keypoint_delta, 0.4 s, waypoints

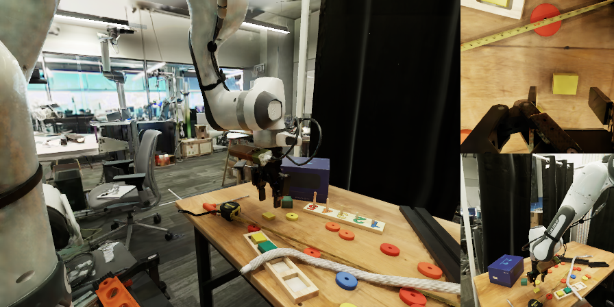R 107 279 624, 0 100 -1, -56 1 83, 56. Camera 338, 0 21 98, 100 2 0

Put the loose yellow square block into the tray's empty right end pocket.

R499500505503502501500500509
